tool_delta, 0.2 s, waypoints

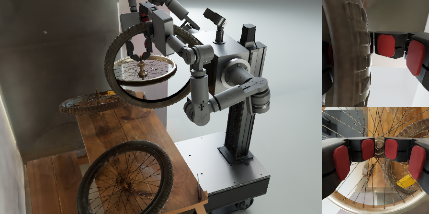R -115 923 1853, 14 91 -38, -94 1 -33, 3. L -94 540 1588, -45 -9 89, -2 -99 -11, 1. Camera 1285, 0 56 83, 100 0 0

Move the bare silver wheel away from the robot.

R500500500500500500497 L597492491499521494499
